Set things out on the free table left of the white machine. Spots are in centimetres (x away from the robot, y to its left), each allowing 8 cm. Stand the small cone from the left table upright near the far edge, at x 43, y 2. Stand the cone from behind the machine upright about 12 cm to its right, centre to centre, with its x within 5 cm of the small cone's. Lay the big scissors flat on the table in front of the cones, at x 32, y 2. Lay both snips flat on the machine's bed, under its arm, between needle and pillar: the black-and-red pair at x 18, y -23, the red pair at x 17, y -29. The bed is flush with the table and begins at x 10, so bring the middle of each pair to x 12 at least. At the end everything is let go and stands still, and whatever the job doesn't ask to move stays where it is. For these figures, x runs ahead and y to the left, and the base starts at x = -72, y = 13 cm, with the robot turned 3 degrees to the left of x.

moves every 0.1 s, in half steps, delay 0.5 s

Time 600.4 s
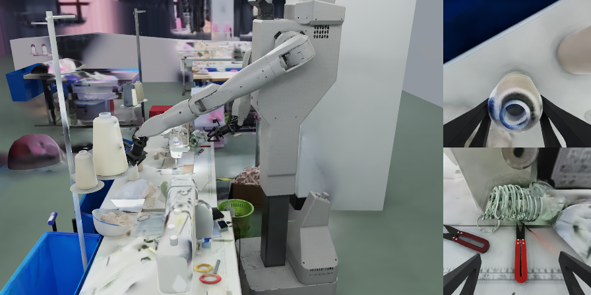C520 R473701855411545496496500600087e556578890 L382701725466592517545500589052e495601693 E500547

R514506504
R510504502 L500496502
R506502503
hold
L501498496
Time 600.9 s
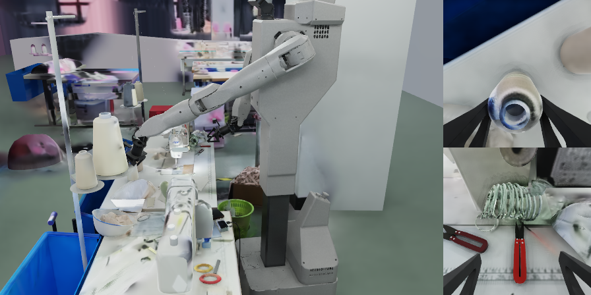C520 R476704856412547497496499600087e557579889 L382700727466592518546500589052e495601694 E500547

hold
hold
L501498496
L501498496
L501498496
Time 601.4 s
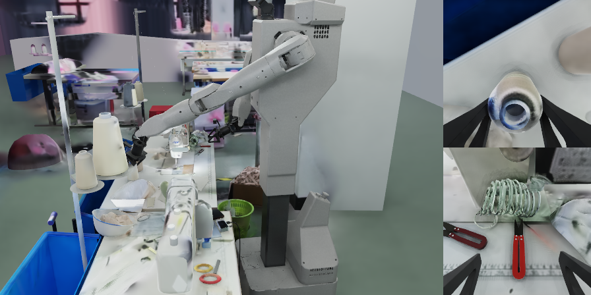C520 R478704856412548497496499600087e557579889 L382700727466592518546500589052e495601694 E500547

hold
hold
hold
R500496500
R500496500
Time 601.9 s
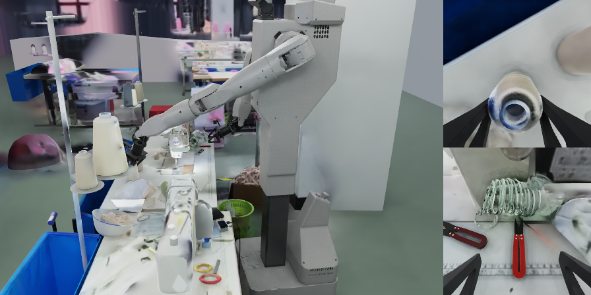C520 R478704856412548497496499600087e557580889 L382700727466592517546500589052e495601694 E500547

hold
R488518498500500500460 L500498500500500500530
R476542498498502498460 L500496500500500500530
R472546496498504500473 L500496502500500500522
R477536490498502502493 L500498500500500500505
R483522493
R486516500
R490504498e513512494 L499496504
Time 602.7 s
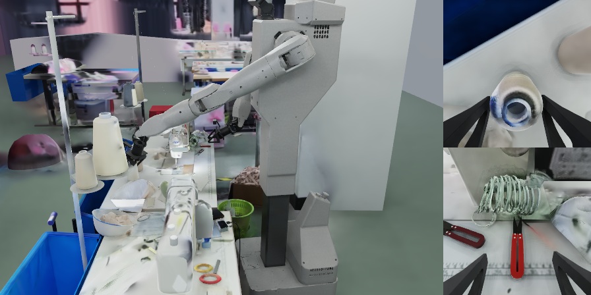C520 R477709858413549498497499600052e558582888 L382700727466592517546500589077e495601694 E500547

R491500503e512506498 L500496502
L501496504
R510504498
R506500499 L499498496
R500496500 L499498492
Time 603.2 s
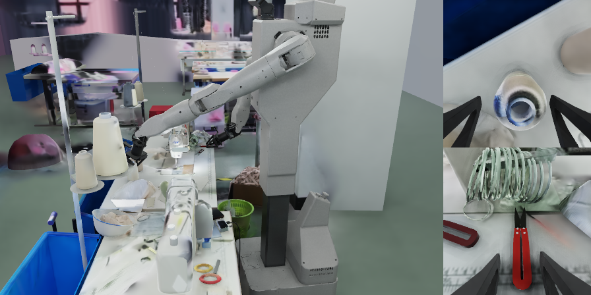C520 R473715856412548497497500600044e558590885 L382700727466592517546500589081e495601694 E500547

R500496500 L499498496
L503496507
L500496502
L501496504
L499498494
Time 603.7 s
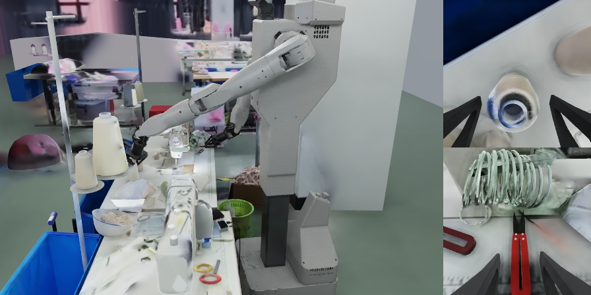C520 R472715856412548498498500600044e559591884 L381700726465592517545501589081e495601694 E500547

hold
hold
hold
R502498500502500500460 L507478495
R500498500502500500460 L515458492
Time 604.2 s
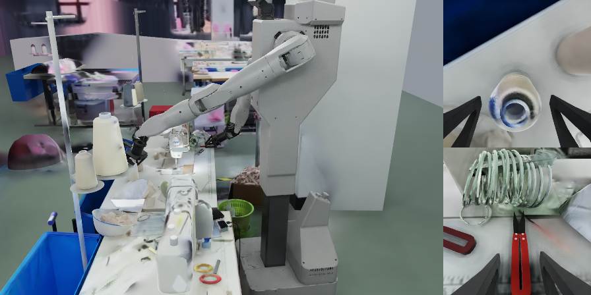C520 R472715856412548498498500600044e559591884 L382700728466592518546500589081e495601692 E500547

R500496502500500500470 L536428473e507502319
R498496500500500500482 L550404451500498502500e520498301
R504482488501498496482 L582392428501494504500e549506271
R508466475499496492482 L614384414503492507500e574508252
R506458436500494484490 L645388397505490509500e602510241
R499458411503492478490e494468513 L677398375505486509500e628508230
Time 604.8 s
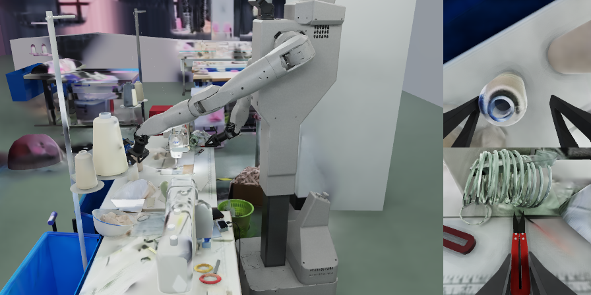C520 R472715856412548498498499600018e559590885 L384696730466592518547500588081e495602681 E500547

R485460374500494488490e501506496 L703414349502484510500e653504226
R475462357496502499490 L723422328502480510500e676494221
R470486364495508505490 L737432312502478512500e694484224
R468494404495506509490 L709438336502480510500e670476263
R449496407496508516490 L725448324502478510500e688468266
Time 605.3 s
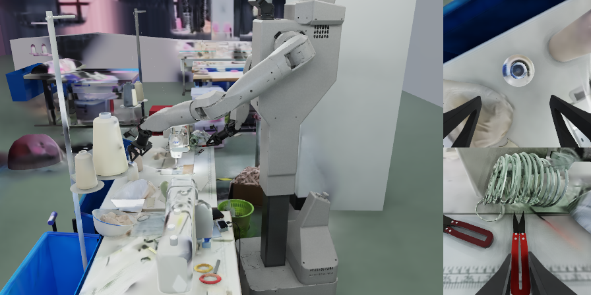C520 R475711847419559498495497600018e559589886 L392683721462591518543500590081e500603654 E500547

R429510424500512516490 L737460312503476509500e705460272
R406524425500512516490e492608418 L747472301503474509500e722450279
R417526433496508512490e493594424 L757482288503472509500e737440287
R434526456499508508490e492570436 L760490283501472506500e747430299
R467516479 L729490310501474506500e718434329
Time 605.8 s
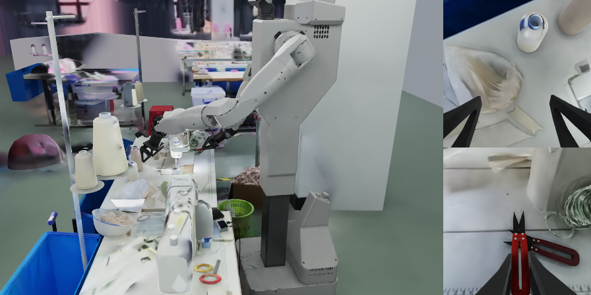C520 R469707819417556500499499600018e559600879 L410679706457589517538501593081e514604629 E500547

R481504491 L730494306501476504500e723422340
R488498502 L697494338501480504500e690428369
R486504502 L696500332499480504500e693418378
R488500496 L661498361500484502500e658428405
R489498492 L658502354499484504500e657418413
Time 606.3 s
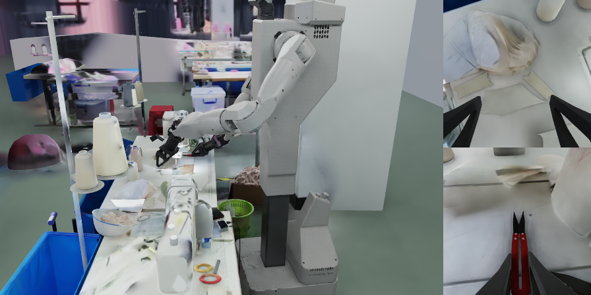C520 R453714807413549506507500600018e557616867 L431678686452587514530501595081e534601608 E500547

R492498497 L623502385498488502500e621432434
R492500499e507508493 L624506377498488502500e620424441
R494500499e509508493 L619510370500490502500e617416447
L586508404498492502500e582438464
R503498496 L585510396498492502500e579432470
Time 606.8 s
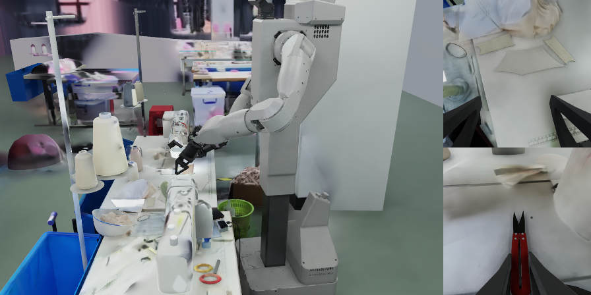C520 R451715808413549506507499600018e557618864 L455679666449585511521500598081e557592592 E500547

L584512389500494502500
L587516378500494502500
L581516365497494504500
L576518362495494503500
L564516362497496506500
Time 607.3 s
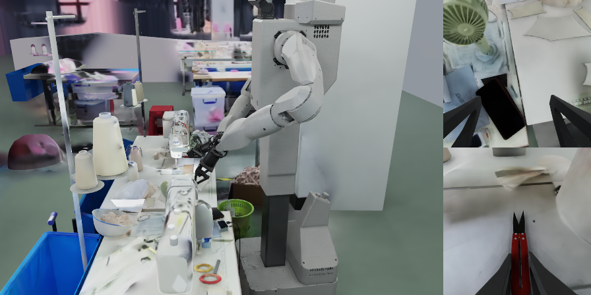C520 R450715808413548506507499600018e557620863 L476681643446584508515500599081e579578583 E500547

L555516363499498508500
L546518357497498510500
L538520356497498510500
Re510504498 L524522356500500514500
Re510504498 L514522356500500516500
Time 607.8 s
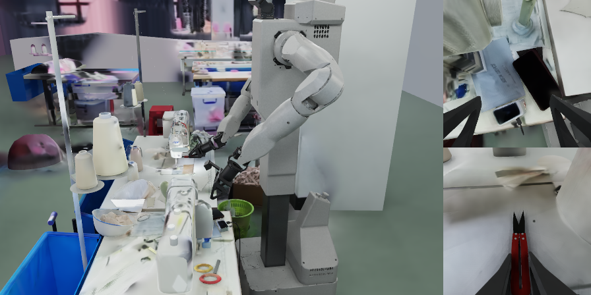C520 R450715808413548506507499600018e557620863 L493685614442581508512499599081e593563579 E500547

R504500499 L500528356499498522500
L486532368502500527500
R500496502 L473540389504502527500
R500496502 L478532434504500517500
L474530443504500517500e481576519
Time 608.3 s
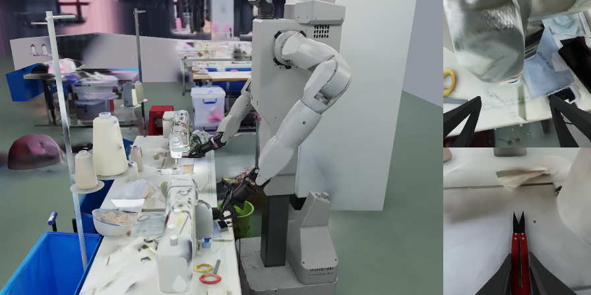C520 R449715808413548506507499600018e558620863 L501689577432573508512501599081e596560578 E500547

L477520462504504515500e485568520
L478538442502500516500e475590531
L498550461503498509500
L484564469504500513500
L469556489504502511500
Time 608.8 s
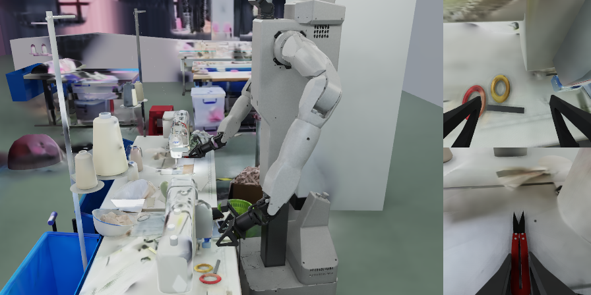C520 R450715808413548506506499600018e558620863 L495694554420559511514500599081e591574581 E500547

L465558491501498508500e452592549
L477540507e469554532
L482516513
L491498509
L499490492
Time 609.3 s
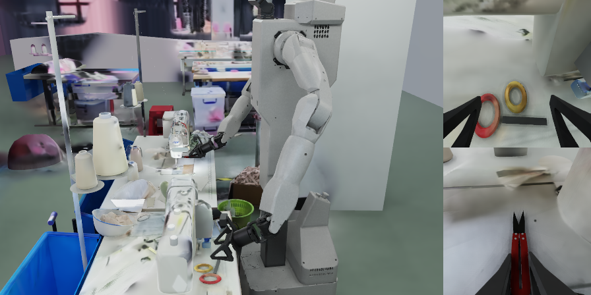C520 R450715808413548506506499600018e559620863 L491704541414550511514501599081e584591588 E500547

L499490492
L498494498
L498498502
L497498504
hold
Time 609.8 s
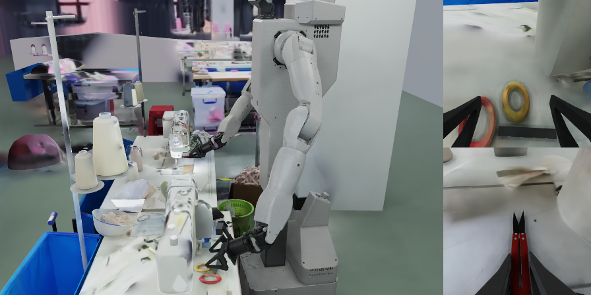C520 R450715808413548506506499600018e559620863 L489709543413548512514500599081e580600593 E500547

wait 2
L500498502500500498460
L500498500500500500460
L500498502500500500460
L500498500500500500460
L500498498500500500469
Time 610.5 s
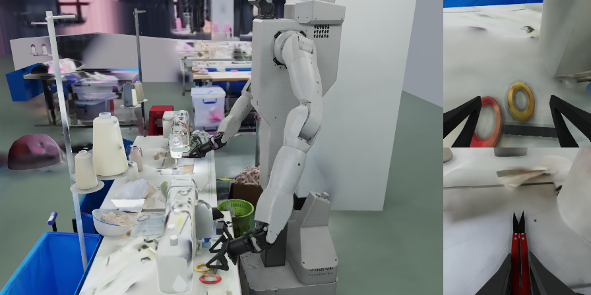C520 R450715808413548506506499600018e559620863 L489708542413548512513501599081e580600592 E500547

L500498500500500500487
hold
hold
hold
L484516510
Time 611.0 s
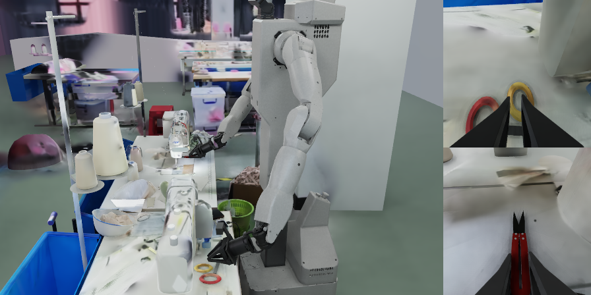C520 R450715808413548506506499600018e559620863 L489708542413548512513500599000e580600592 E500547

L469534518
L464542525
L465542531
L477530521
L487520506
L494508499
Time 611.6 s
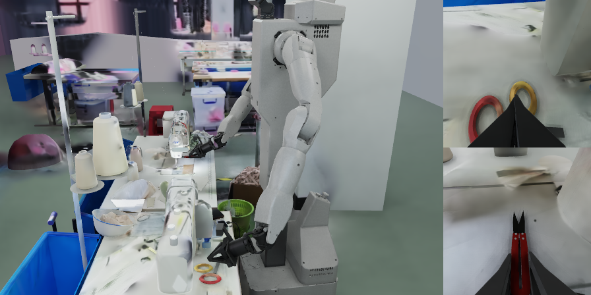C520 R450715808413548506506499600019e559620863 L486711541413548510512502599000e576604596 E500547

L496508497
L498504500
L497504506
L499504506
L501504506
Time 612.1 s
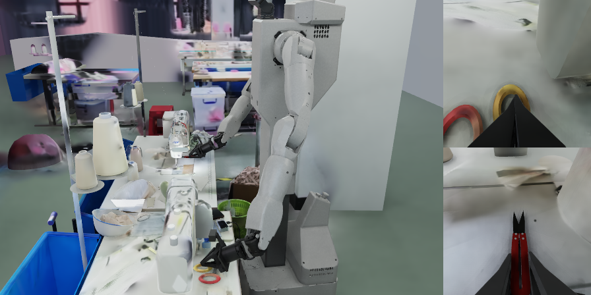C520 R450715808413548506506499600019e559620863 L482717545413548511513501599000e569613604 E500547

L501504506
L499504508
L499502506e505494497
L499502504e505494495
L501500504
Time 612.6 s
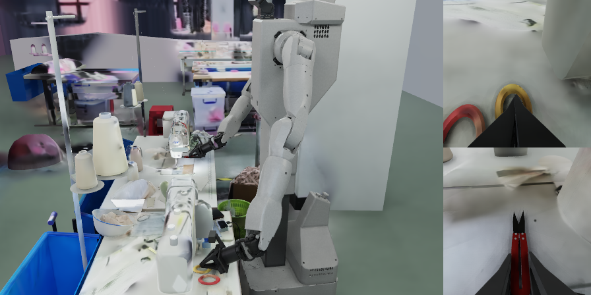C520 R450715808413548506506499600019e559620863 L482717544412547511513501599000e567615606 E500547

L497498504e509494495
L502498502
L509500497
L507498497
L504498499e509494495
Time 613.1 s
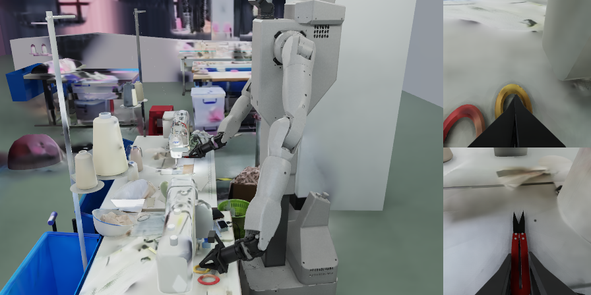C520 R450715808413548506506499600019e559620863 L480717545412547511513501599000e566615606 E500547

hold
L505498497
L503498496
hold
Le507494495
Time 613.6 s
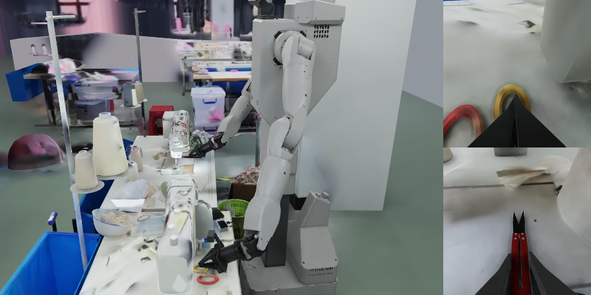C520 R450715808413548506506499600019e559620863 L480717545412547511513501599000e566615606 E500547

Le509492493
L498496502e507494495
Le509494495
L504498503
hold
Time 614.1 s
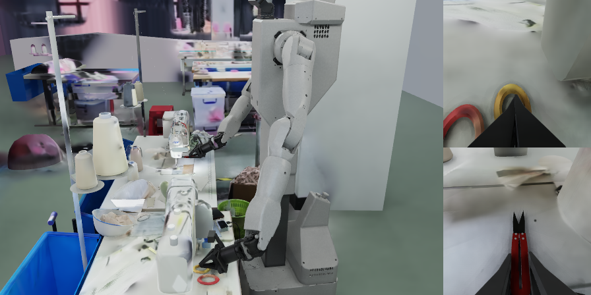C520 R450715808413548506506499600019e559620863 L481717545412547511513501599000e566615606 E500547

hold
hold
hold
hold
hold
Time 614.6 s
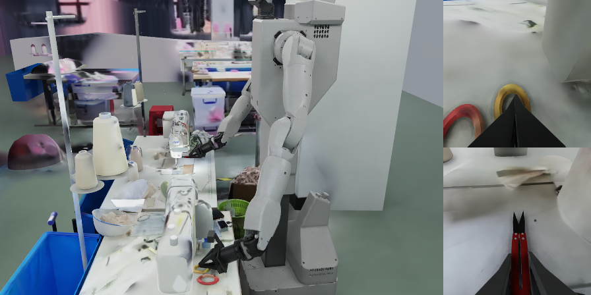C520 R450715808413548506506499600019e559620863 L481717545412547511512501599000e567615605 E500547

L504502499
L509504497
L512508500e501506508
L516508500e508502503
L519508505e519494493
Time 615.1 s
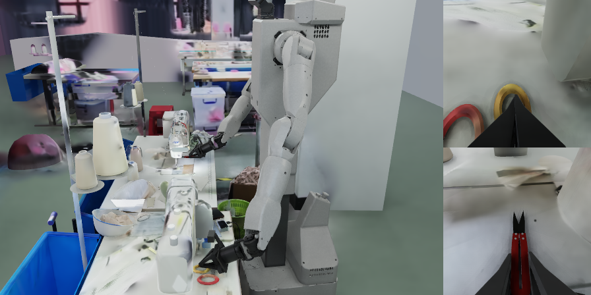C520 R450715808413548506506499600018e559620863 L481717545413547511513501599000e567615606 E500547

L532510503
L549510499
L559510495499500494500
L561510495501500494500e547482481
L565510498501502494500
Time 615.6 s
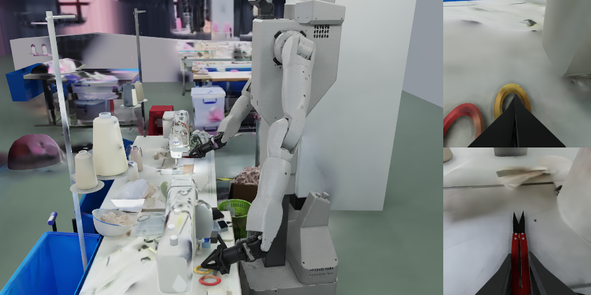C520 R450715808413548506506499600018e559620863 L483717544412546510512501599000e567616606 E500547

L561512499
L553512500
L540510502
L530510505
L521506507
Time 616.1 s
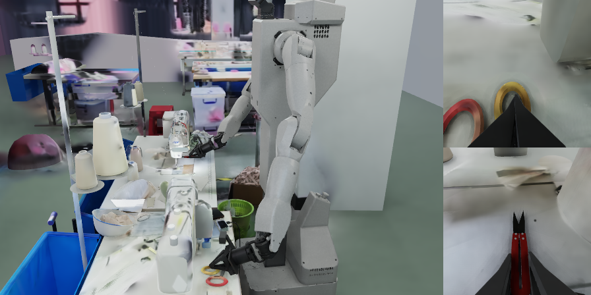C520 R450715808413548506506499600018e559620863 L493717542412545510513502599000e574613602 E500547

L513502508
L509494507
L507484505
L506466503500502488500
L501450496497502477500
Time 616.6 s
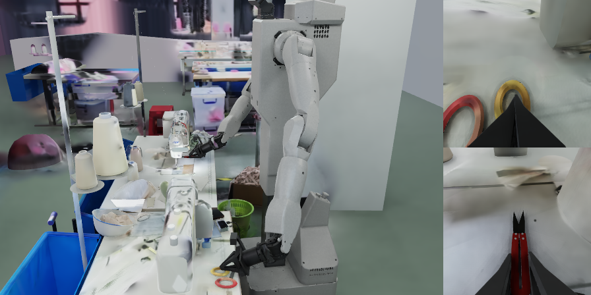C520 R450715808413548506506499600018e559620863 L500717541412546510512502599000e580610600 E500547

L499442492494506461500e533382432
L495438483489506450500e524378437
L487432480486506447500e512386447
L485434481486506447500e500404460
L474448482490504462500
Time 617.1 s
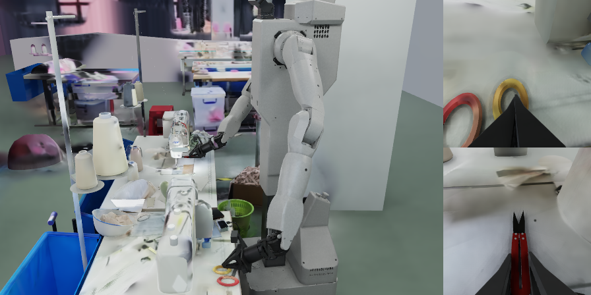C520 R450715808413548506506499600018e559620863 L503717546417555512514499599000e584600593 E500547

L470472485490502470500
L474490498496502485500
L475490506
L481490503501498506500
L484488498
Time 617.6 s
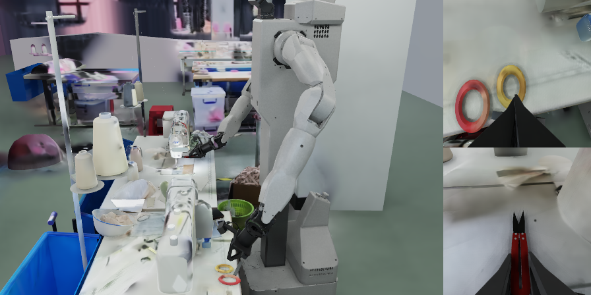C520 R450715808413548506506499600018e559620863 L505709542455589508519501598000e587580583 E500547

L484486496
L484486496
L488490496
L494492497
L496494499
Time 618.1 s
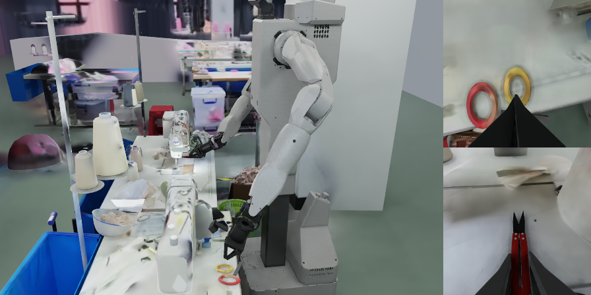C520 R450715808413548506506499600018e559620863 L504709543460591508521501598000e585579582 E500547

L498496498
L498496498
L500496498
hold
hold
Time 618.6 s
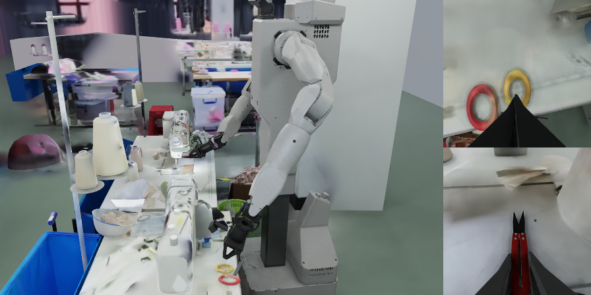C520 R450715808413548506506499600018e559620863 L503709543459591508520501598000e585579582 E500547

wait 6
R500496500500500500520 L500496500500500500540
R500498500500500500520 L500498500500500500540
R500498500500500500517 L500498500500500500540
L498498502500500500533
L498498502500500500520
L500498502500500500508
hold
hold
hold
hold
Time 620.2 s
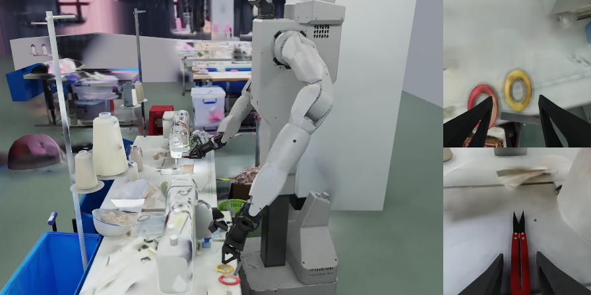C520 R450715808413548506506499600037e559620863 L503709543459591508520501598062e585580583 E500547

hold
L487518506500510500500
L470538510500520500500
L468556513500522500500
L470562526504520501500
L495544519502512500500
L515522506
L525502494
R500500500 L500500500500500500500 B500500500
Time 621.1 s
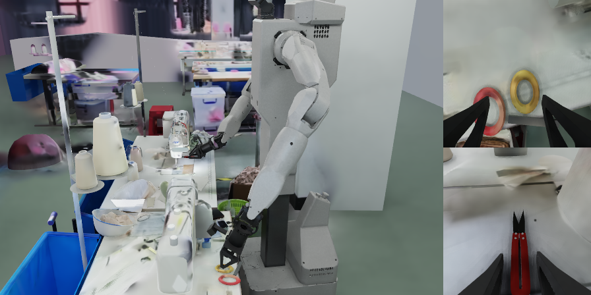C520 R450715808413548506506499600037e559620863 L501714542459591511529502596062e581585585 E500547

L500500500 B500500500
hold
L503502505
hold
hold
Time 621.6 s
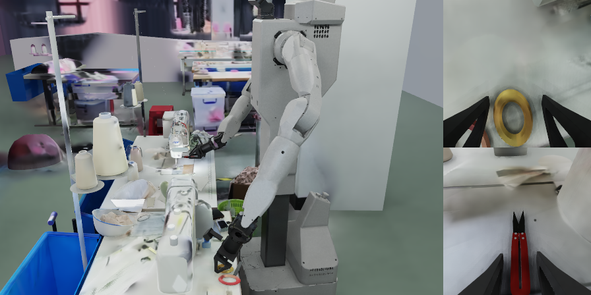C520 R450715808413548506506499600037e559620863 L499720546459590515535501594062e576592588 E500547

hold
hold
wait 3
L509494495
L518494491498504500500
L524494487
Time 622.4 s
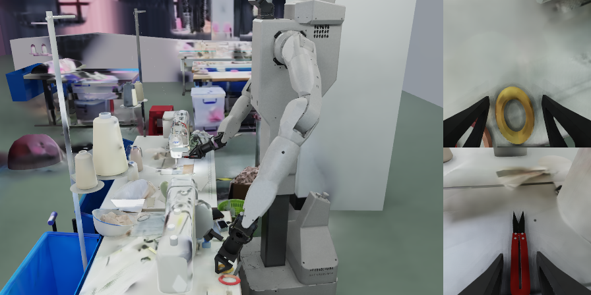C520 R450715808412548506506499600037e559620863 L499720546459590515535501594062e577592588 E500547

L526496486
L520496489
L511496494
L507496497
L505496497
L505496495
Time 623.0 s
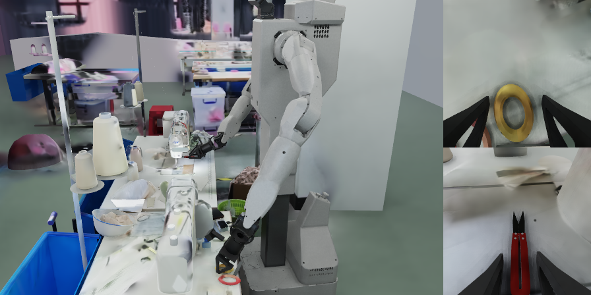C520 R450715808412548506506499600037e559620863 L501720545459590515536501593062e577592588 E500547

L505496497
L504496499
L502496498
L500496498
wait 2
L500500502
L500502502
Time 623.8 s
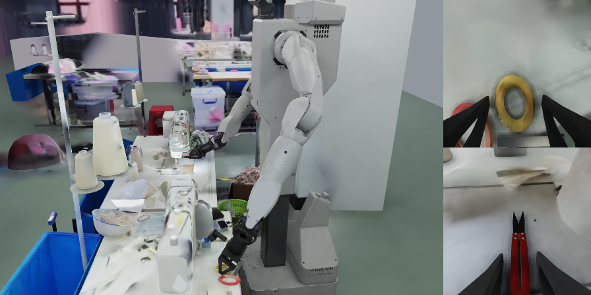C520 R450715808412548506506499600037e559620863 L502720544460590514536501593062e578591588 E500547

hold
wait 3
R514486502 L500500502500500500460
R528472504500496500500 L500500502500500500460
R554452520500484500500 L500498500500500500460
R563440540500474500500 L500498500500500500460
